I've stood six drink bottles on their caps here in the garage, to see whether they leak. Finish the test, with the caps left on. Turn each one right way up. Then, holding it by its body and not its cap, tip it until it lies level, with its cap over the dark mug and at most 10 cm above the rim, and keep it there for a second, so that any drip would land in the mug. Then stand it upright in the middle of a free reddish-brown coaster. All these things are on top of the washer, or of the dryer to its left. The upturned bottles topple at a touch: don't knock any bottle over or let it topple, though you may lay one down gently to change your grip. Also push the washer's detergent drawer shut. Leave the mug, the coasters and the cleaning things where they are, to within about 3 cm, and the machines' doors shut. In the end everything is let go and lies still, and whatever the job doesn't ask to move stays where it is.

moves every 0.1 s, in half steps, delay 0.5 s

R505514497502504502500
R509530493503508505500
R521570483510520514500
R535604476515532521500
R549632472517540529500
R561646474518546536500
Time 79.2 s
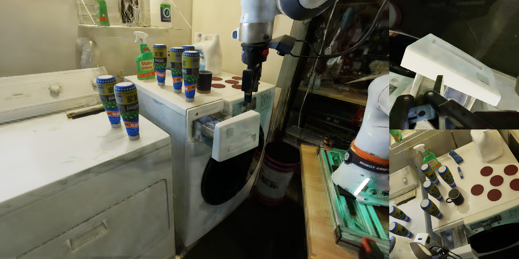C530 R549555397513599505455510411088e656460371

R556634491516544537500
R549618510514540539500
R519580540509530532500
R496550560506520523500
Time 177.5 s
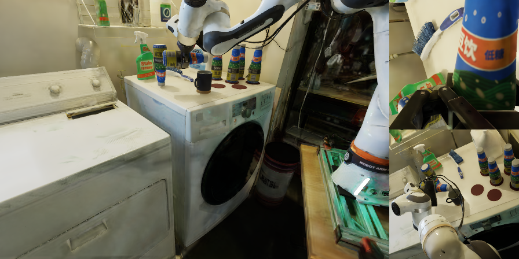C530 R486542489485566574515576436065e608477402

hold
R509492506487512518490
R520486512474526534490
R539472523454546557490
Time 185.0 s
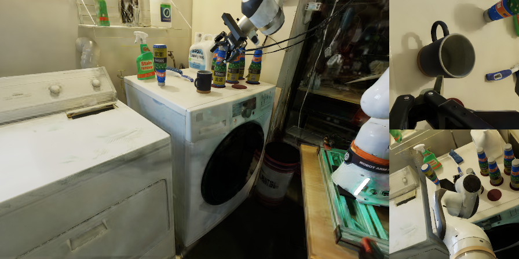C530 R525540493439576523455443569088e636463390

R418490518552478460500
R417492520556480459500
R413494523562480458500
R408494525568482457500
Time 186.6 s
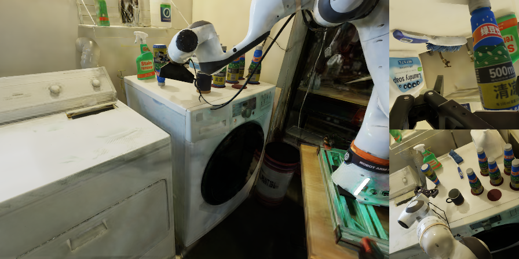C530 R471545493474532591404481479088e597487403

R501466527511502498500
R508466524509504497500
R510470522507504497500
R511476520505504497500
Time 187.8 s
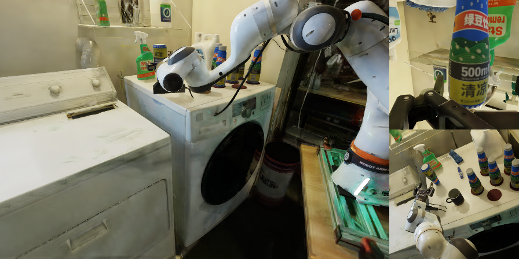C530 R461544495474500596404500474088e584502401

hold
hold
R503502496
R502504498
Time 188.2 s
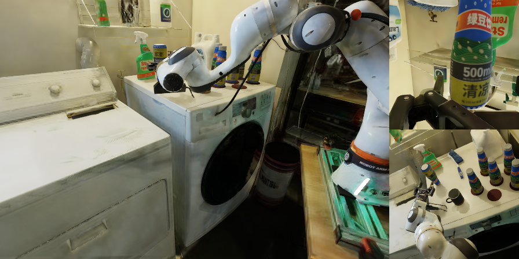C530 R461544496474500597403501474088e584502401

R502504498
R502504498
hold
hold
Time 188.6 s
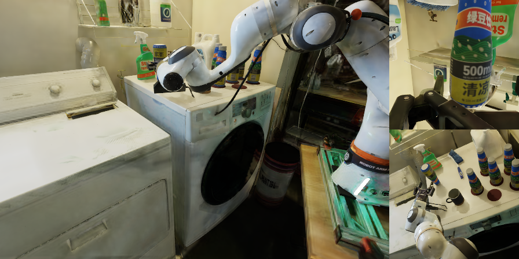C530 R461543496474499597403501474088e584502401

hold
hold
hold
hold
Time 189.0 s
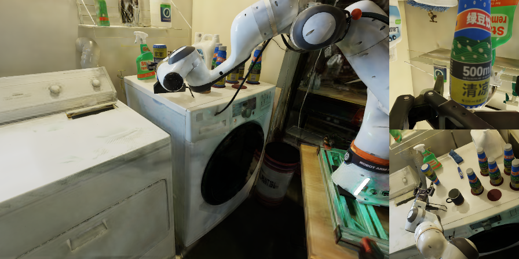C530 R461544496474500596404501474088e585501401

hold
R494508525
R487518553
R478524579
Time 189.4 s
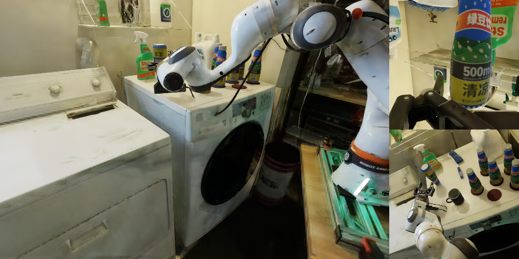C530 R461544495474500596404501474088e585502401

R465530599
R456528600
R451524593
R453516571
R454512553
R462508532
R467508517
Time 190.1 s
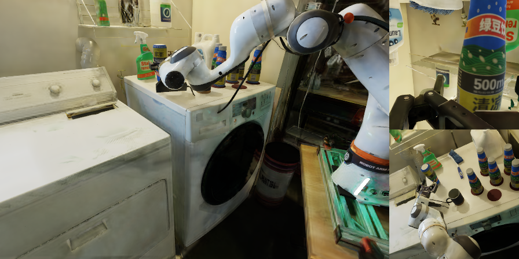C530 R462546505475501597403501475088e584505405

R474510508
R477510502
R482510501498500502460
R484512499498500502460
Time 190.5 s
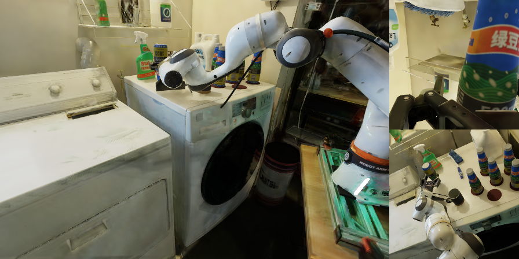C530 R459547516474500597403502474088e582515411

R488508500497500504460
R490496498499500504460
R492472499499500504460
R492456499499500504460
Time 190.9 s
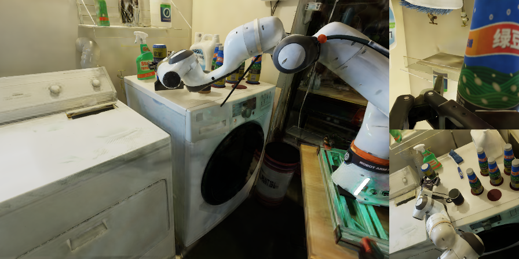C530 R457547517474499597403502474086e581520412

R496422497501502492460
R503390496505502483460
R515378493510504453490
R528374489514506429490
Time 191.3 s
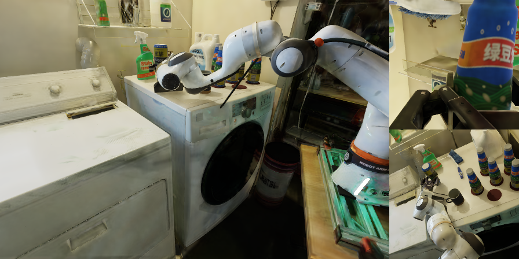C530 R456550517474500597404503474065e580522412

R541396487516508407490
R550416482518508396490
R558438480519508390490
R567450479520508386490
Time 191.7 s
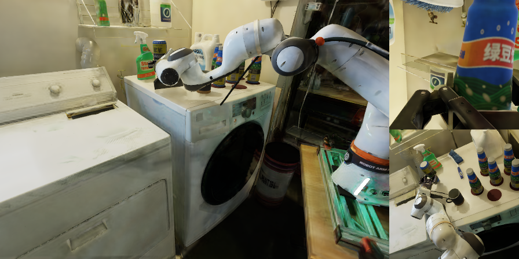C530 R456543517475500597404510475065e581520411

R575456478520510384490
R581458479520510384490
R585460478520510384490
R589460477520510384490
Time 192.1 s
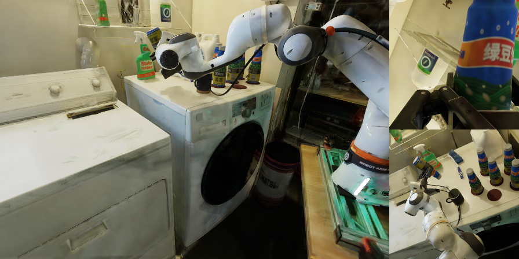C530 R458530516478503597418554480065e583512410

R593462478518508385490
R595464476518508385490
R598466474516508385490
R600468475516508385490
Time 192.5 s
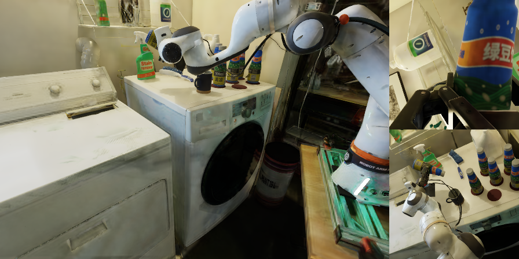C530 R464528515481505598463592489065e586504408

R600468473516508385490
R600468473516506385490
R600468473516506385490
R602468473518506385490
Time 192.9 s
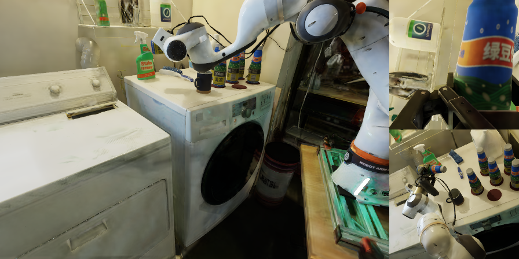C530 R472527513486505599523597499065e590495405

R595466476516504395490
R587464477516504405490
R572462480514502429490
R560462484513502449490
